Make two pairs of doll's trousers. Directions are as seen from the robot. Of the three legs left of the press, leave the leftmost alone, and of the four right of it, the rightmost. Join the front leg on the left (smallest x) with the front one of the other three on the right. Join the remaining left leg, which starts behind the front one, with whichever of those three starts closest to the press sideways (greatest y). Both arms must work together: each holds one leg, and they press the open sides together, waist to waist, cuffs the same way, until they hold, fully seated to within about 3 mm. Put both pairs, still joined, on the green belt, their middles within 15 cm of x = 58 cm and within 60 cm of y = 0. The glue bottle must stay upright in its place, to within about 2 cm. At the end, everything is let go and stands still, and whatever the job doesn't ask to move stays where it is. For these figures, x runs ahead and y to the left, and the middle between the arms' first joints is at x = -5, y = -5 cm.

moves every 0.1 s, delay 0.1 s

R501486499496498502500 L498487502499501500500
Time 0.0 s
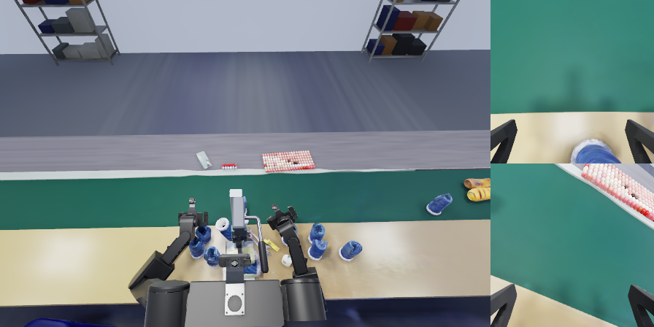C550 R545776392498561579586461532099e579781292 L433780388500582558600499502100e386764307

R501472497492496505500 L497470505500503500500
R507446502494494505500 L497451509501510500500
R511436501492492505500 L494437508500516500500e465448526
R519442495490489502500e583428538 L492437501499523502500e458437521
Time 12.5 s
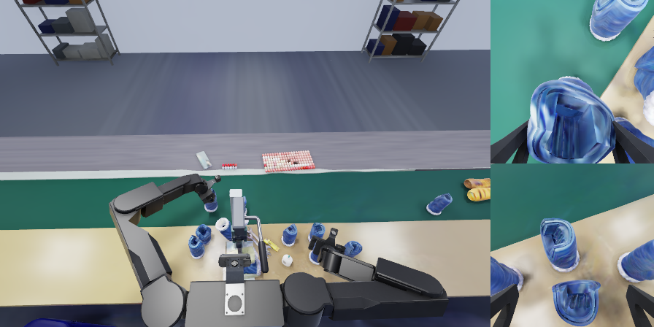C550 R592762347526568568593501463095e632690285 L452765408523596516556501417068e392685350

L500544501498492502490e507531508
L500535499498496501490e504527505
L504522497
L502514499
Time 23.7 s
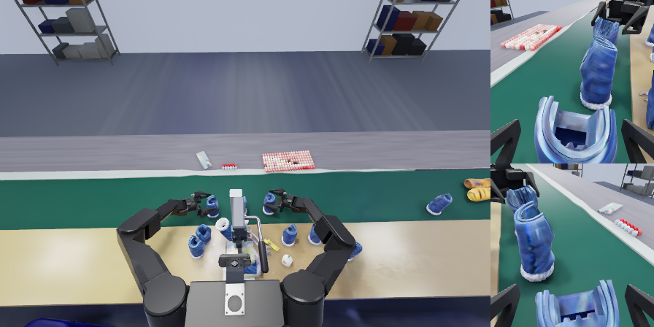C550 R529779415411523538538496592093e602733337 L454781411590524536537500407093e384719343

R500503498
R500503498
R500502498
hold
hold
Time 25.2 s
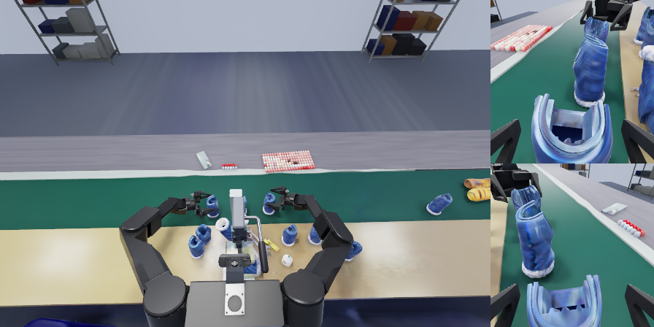C550 R532779417409523533534497594093e599732340 L453781410593524529530500405093e386719345

hold
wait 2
R500498501
hold
hold
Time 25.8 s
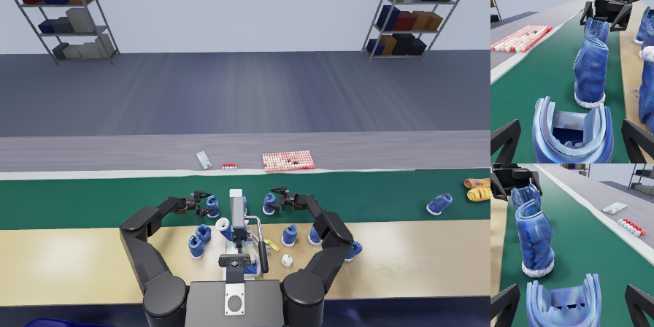C550 R532779417409524533534497594093e599731340 L454781410593524529530500404093e386719345

hold
hold
R500500500501500500460 L501500500500500500460
R499500500501500500460 L500500500500500500460
R499501499500500499460 L501500499500500500460
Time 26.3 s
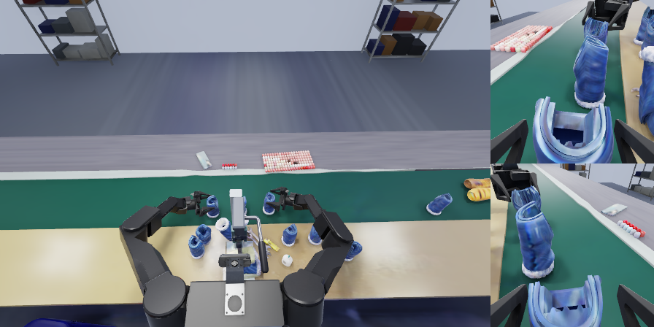C550 R532778417409523533533497594059e599731340 L454781410593524529530500404066e386719345

R499500499500500500460 L500501500500500500460
R500501499500500500460 L500500499500500500460
R501501499500500500460 L500500500500500500460
L500500499
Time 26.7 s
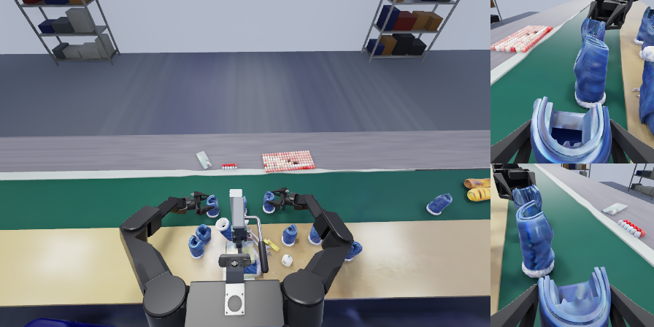C550 R532778417409524533533497594059e600731340 L454781410593524529530500405066e386718345

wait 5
R499486499 L501491500499501502490
R499471499500499498490 L503481499499501503490
R500452498502497497490 L506466499500503504490
R503435503504497497490 L507457497500504504490
R501425503506497497490 L507452499501504506490
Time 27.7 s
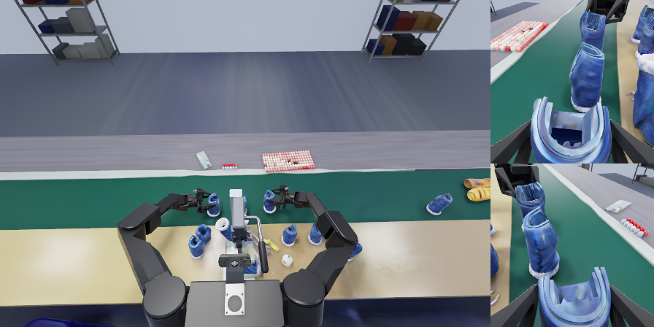C550 R531770415409529531532498595059e603727339 L457774410592530526527499404066e385713345

R499426501505496496490 L510453496501505507490
R495434497504495496490 L514455494501505506490
R491439497505496495490e506478500 L516458494500505506490e496477498
R478457491504496494490e502487501 L518461493500505506490e499479499
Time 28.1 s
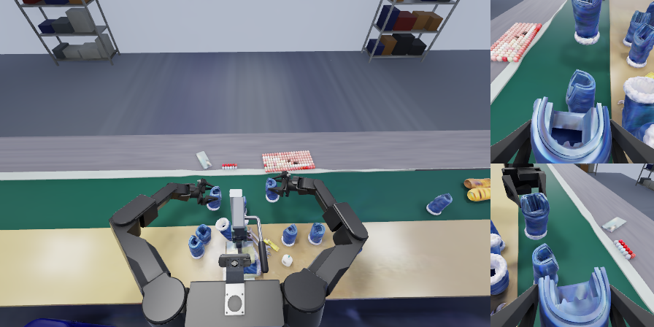C550 R531744416410534528527492596059e607715338 L462757410589541520521501402066e384702345

R467466488504496497490 L523458495501504504490
R453478482504495497490 L527458495502504504490
R443485480504494496490 L531463494502505504490
R436495476502492496490 L533478491501505503490
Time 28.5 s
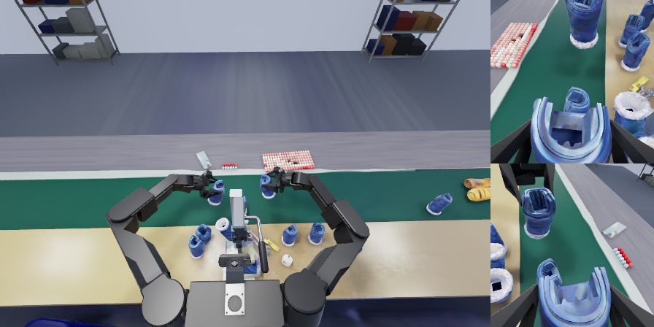C550 R517734411413541528524486596059e606713341 L470741409586549517518502402066e385693346

R437495478502493498490 L531485493501504502490
R453494485502496499490e481510515 L526492494
R464495490501497499490e483509513 L523494497
R477496496 L517497496
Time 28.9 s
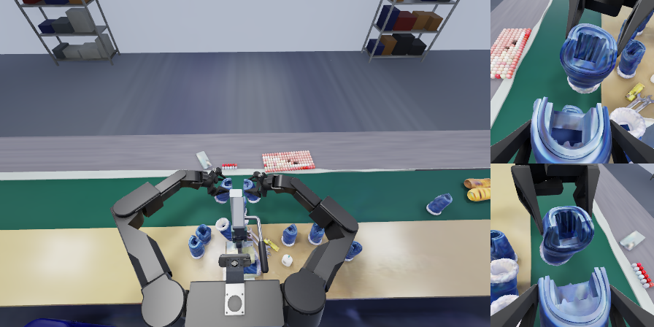C550 R499734406413543524519485597059e600715346 L479738409585551515516503401066e389689349

R485497498 L513498496e504504503
R493498500 L507497497
R496499500 L506497498
R498499500 L505501497
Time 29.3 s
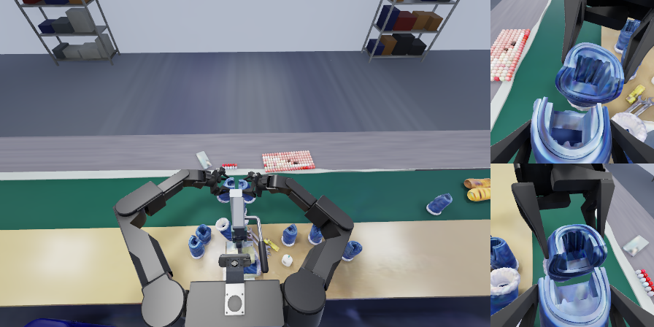C550 R494733405413543523518485597059e597716348 L481737409584552515515504401066e391689350

R498499500 L505501497
R498499500 L504501497
R498499500 L504501497
R498499500 L504502497
L503503497
L502502497
